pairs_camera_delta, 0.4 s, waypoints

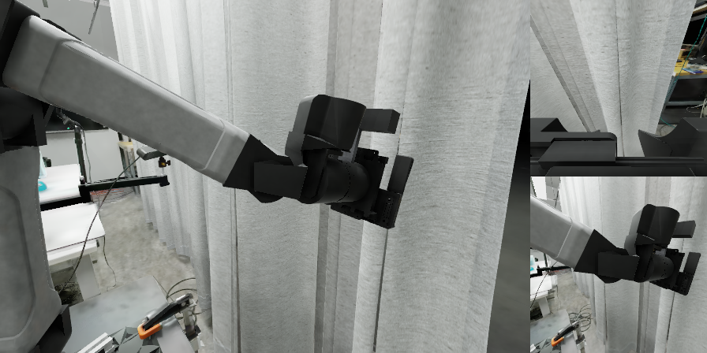R 181 54 408, 73 4 68, 65 23 -72, 74. Camera 408, -3 -96 -26

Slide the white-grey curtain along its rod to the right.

position x=+2 y=-18 z=-8 rotation rx=+0.5 ry=+1.8 rz=-3.8 grip=+1
